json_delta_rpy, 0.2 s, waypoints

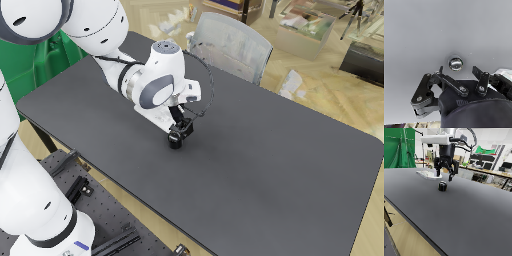R 444 11 71, 1 0 -100, -1 100 0, 88. Camera 27 -434 828, 48 42 -77, 66 -76 0

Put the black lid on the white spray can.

{"arm": {"position": {"x": -0.5, "y": -0.6, "z": -28.8}, "rotation": {"roll": -0.1, "pitch": 0.4, "yaw": 0.0}}}
